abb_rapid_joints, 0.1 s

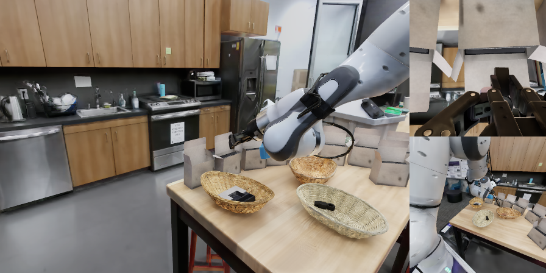R joints -30 21 32 -128 -6 199 -7, 722 39 140, 78 15 -60, -17 99 3, 18. Camera 77 516 423, 84 -45 -31, -47 -88 1
MoveAbsJ [-29.8,21.0,32.0,-127.7,-5.9,199.4,-7.4], vmax, fine, tool0;
g_MoveTo 17.7;

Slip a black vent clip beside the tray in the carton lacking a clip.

MoveAbsJ [-27.3,27.5,31.0,-123.7,-3.7,204.2,-14.6], vmax, fine, tool0;
g_MoveTo 0.0;
